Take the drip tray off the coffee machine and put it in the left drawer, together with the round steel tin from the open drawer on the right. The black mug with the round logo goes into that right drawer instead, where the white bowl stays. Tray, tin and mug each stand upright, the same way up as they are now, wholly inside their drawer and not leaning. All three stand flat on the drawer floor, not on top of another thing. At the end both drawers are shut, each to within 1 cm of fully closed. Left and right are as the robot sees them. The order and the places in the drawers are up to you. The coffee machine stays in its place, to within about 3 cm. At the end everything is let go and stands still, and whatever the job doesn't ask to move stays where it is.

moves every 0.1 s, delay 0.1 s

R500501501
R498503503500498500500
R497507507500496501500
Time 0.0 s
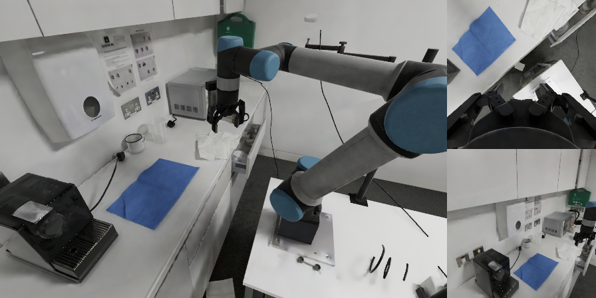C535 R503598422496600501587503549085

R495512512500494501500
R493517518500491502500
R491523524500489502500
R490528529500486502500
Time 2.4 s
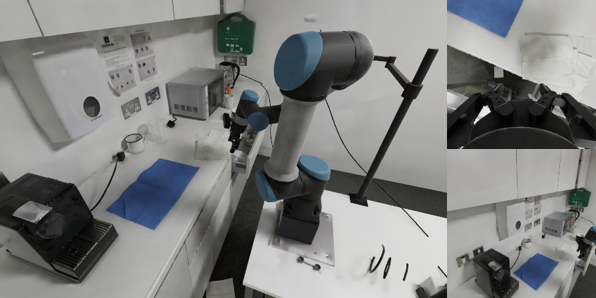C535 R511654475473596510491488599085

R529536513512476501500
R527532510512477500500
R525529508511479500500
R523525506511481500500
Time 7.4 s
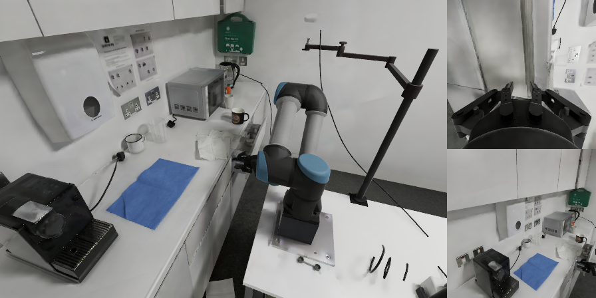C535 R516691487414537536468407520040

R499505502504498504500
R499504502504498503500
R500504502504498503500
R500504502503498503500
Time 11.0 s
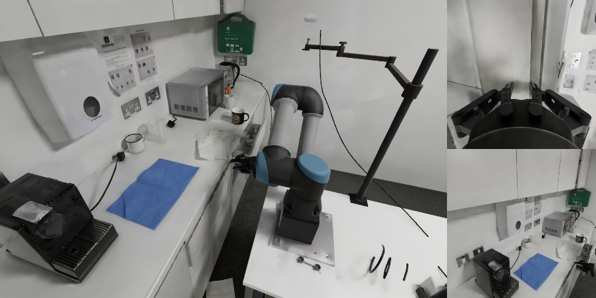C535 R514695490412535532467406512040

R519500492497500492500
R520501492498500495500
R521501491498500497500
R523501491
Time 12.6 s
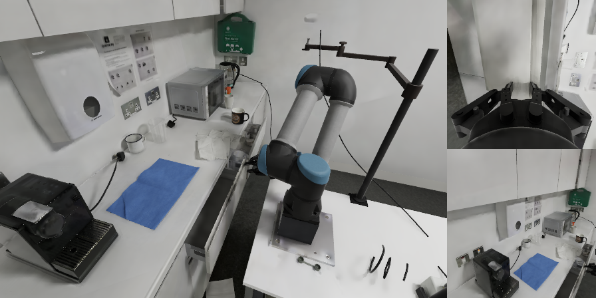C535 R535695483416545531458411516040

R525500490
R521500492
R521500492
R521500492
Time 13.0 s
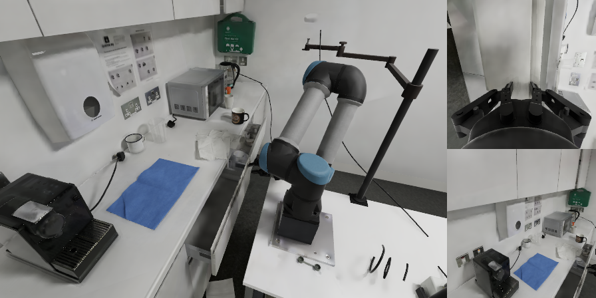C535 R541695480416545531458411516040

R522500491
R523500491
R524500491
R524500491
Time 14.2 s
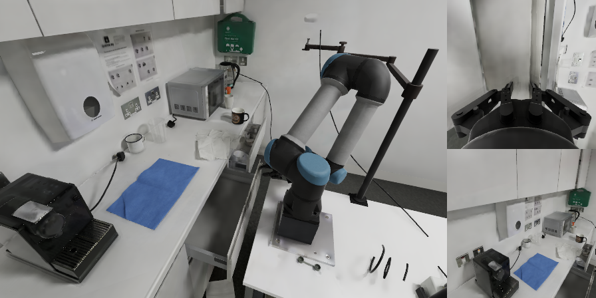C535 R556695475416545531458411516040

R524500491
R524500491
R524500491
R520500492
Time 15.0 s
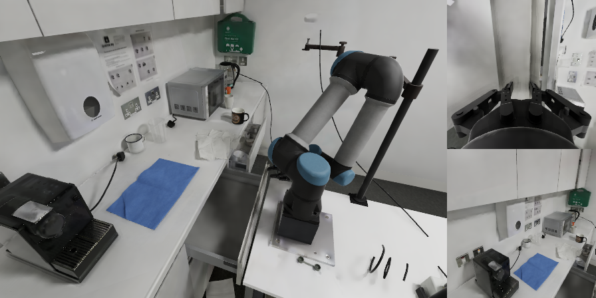C535 R565695471416545531458411516040

R508469497496496493500
R506455497492493486500
R491445496487491482540
R476438494484489479540
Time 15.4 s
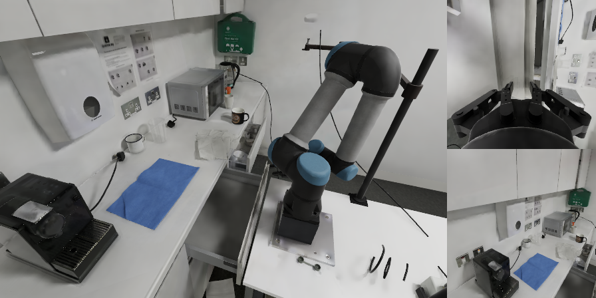C535 R568688471418550528454413517040

R454438492483489481540
R437440490482489482540
R446455491487492487530
R440456490487493488515
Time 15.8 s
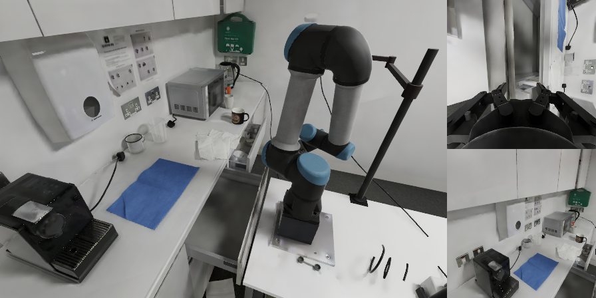C535 R560674470425565512439424524075

R436456489487493489505
R428452488485492488500
R442461490488493490500
R438459490487493490500
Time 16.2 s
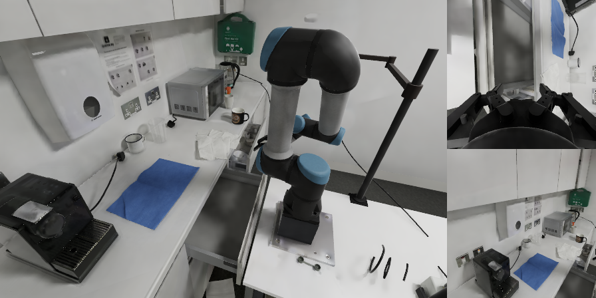C535 R545664468431572500431433529085

R435456489487492489500
R428452489485492488500
R442461491488493490500
R438458490487493490500
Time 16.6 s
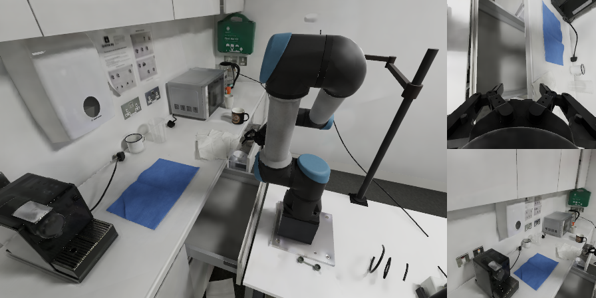C535 R532655466436576489425442531085

R435457489487493489500
R428453488485492488500
R442463490488493490500
R438461489487493490500
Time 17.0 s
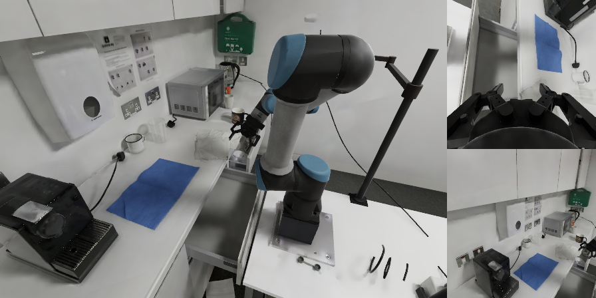C535 R517645465444579477419452532085

R455472491491495493500
R468481493494496495500
R480489494496498497500
R489495496498499498500
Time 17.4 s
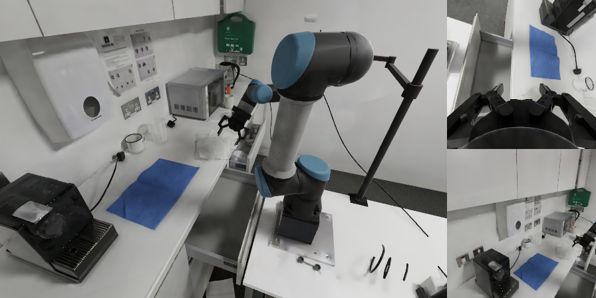C535 R503637463451580466414461532085

R500500500500500500500
R500500500
hold
hold
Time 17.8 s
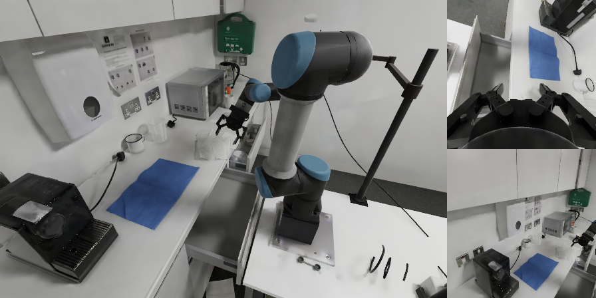C535 R502636463451580465413462532085

hold
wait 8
R496500500
R486500500498500499500
R470500499497500499500
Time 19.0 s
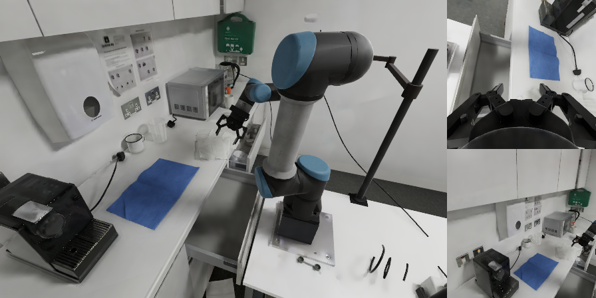C535 R501636463451580465414461532085

R450501498495500499500
R428502493492500499500
R406504485490500499500
R386507472488499498500
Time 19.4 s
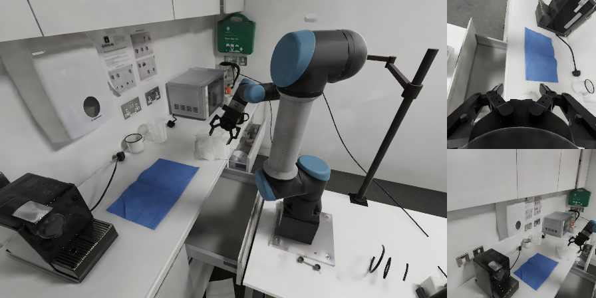C535 R491636462452579462413463534085

R369511455486499498500
R395510460488499498500
R387515443487498497500
R382519424485497496500
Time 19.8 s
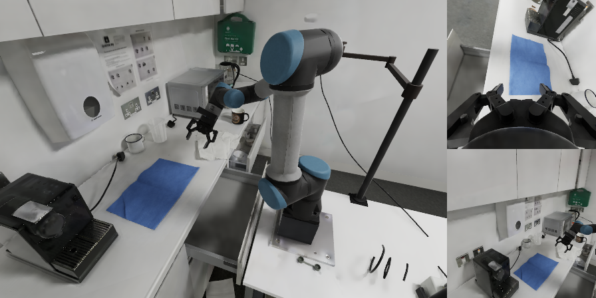C535 R464638455453575454413468537085

R406517435488497497500
R397522413486497495500
R426517432490497496500
R417523410487496495500
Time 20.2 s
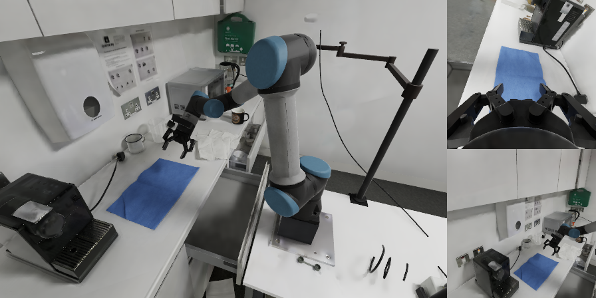C535 R439642439456571445411475538085

R414528389486495493500
R431524406488496494500
R431528387487495492500
R437531377487495491500
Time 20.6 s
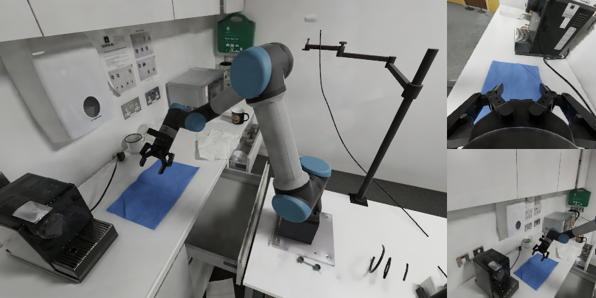C535 R420647417461567437409483537085

R452525401489496493500
R457527394489495492500
R466526397490495492500
R472525403491495493500
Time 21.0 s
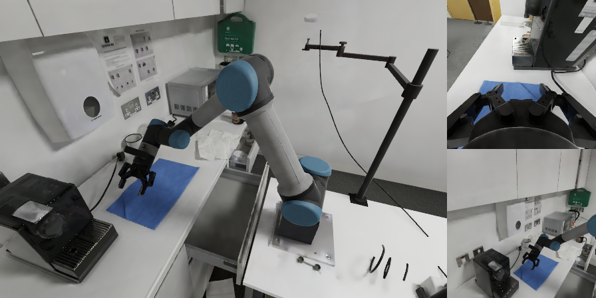C535 R406653392468563429407492535085

R480521421493496494500
R487515445495497496500
R493510467497498497500
R496507482
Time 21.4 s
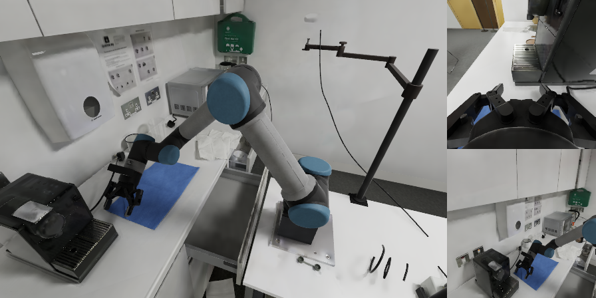C535 R401658373473559424405499532085

R498504491
R498503496
R499503498
R499502499
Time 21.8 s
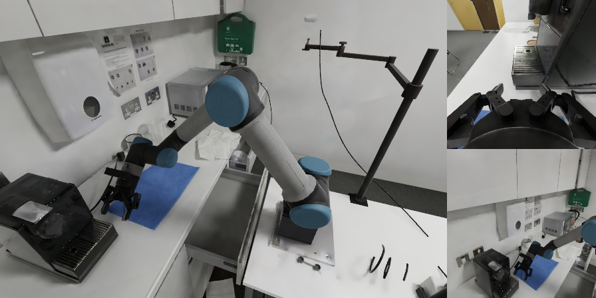C535 R400658370474559423405500532085

R499502499
hold
hold
hold
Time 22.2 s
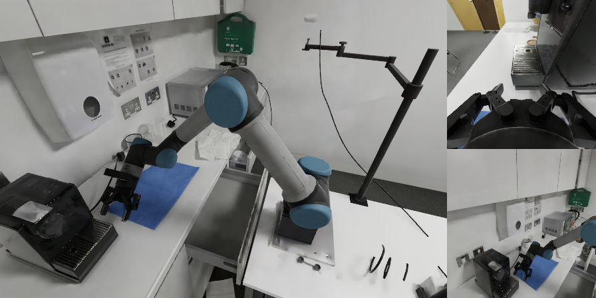C535 R400659369475559423405500532085

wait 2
R499503496
R497506492
R495509488500499500500
R494511485
R495509488
R495506487
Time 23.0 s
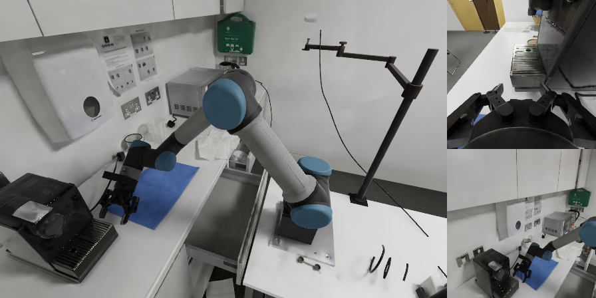C535 R399661367475559423405501531085

R496504487
R497502490
R498501493
R499500495
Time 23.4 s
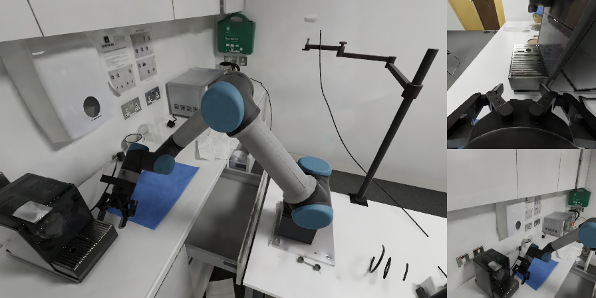C535 R398662364475559423405501531085

R499499496
R499499496
R500499496
R502499496
R504498496
R505498495
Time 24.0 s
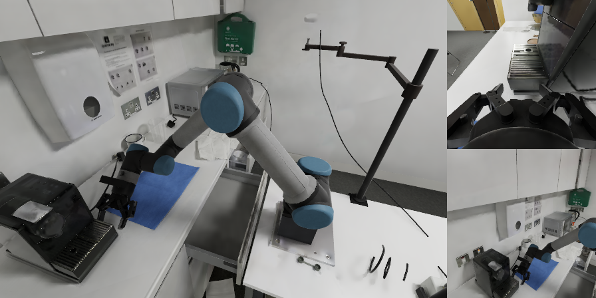C535 R398663364475559423405501531085

R507498495
R507497495
R508497495
R508496494
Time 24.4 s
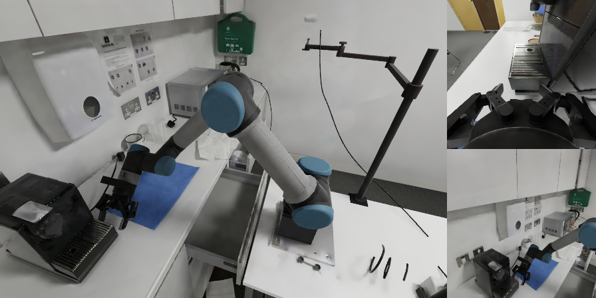C535 R399663363475559423405501531085

R508496494
R508496494
R508496495
R508495495
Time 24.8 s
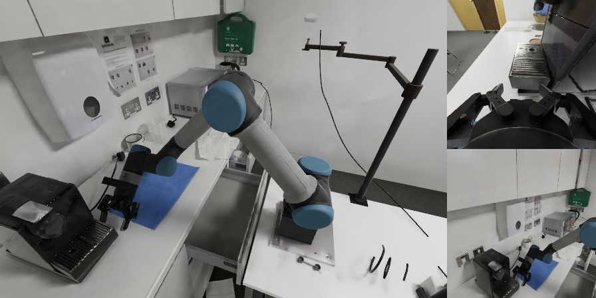C535 R400663362476559423405501531085

R506495496
R506495496
R505495496
R505495496
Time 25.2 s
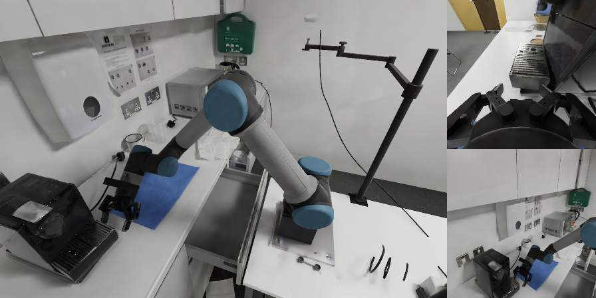C535 R402663362476559423405501531085

R505495497
R504496498
R504496499
R503496500
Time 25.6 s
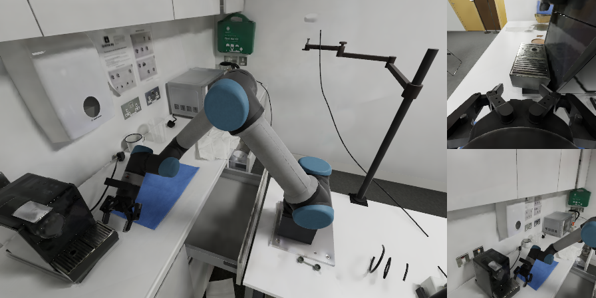C535 R403663361476559423405501531085

R503495501
R503496503
R502496504
R502496504
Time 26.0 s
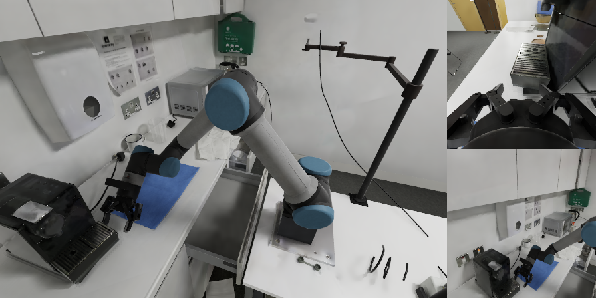C535 R404663361476559423405501531085

R502496505
R502496505
R503496505
R503497505
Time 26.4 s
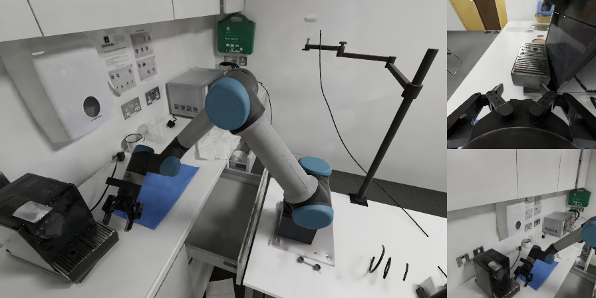C535 R404663362476559423405501531085

R502497504
R501497503
R501497503
R501496502
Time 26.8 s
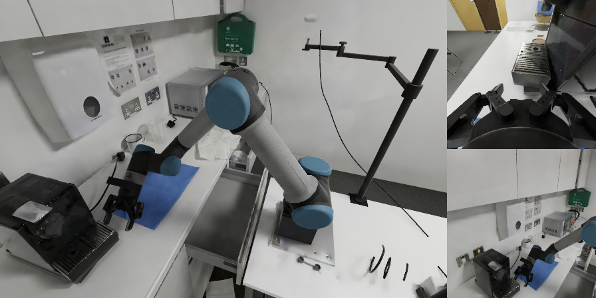C535 R404663362476559423405501531085

R501496502
R500497502
R500497502
hold
hold
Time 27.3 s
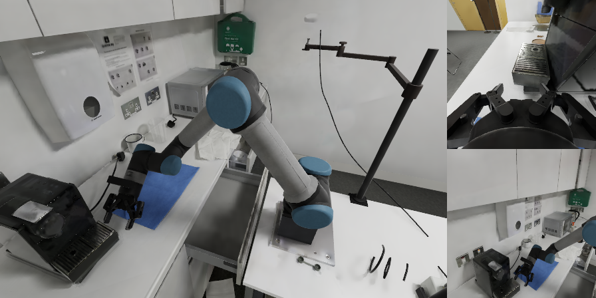C535 R405662363475559423405501531085

hold
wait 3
R497502500500504500500
R493503501500509500500
R490504502500514500500
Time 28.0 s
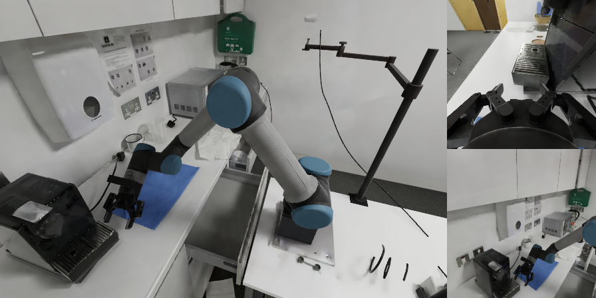C535 R404661363475559423405500532085

R489505503500518500500
R491505502500514500500
R495505500500510500500
R497505499500506500500
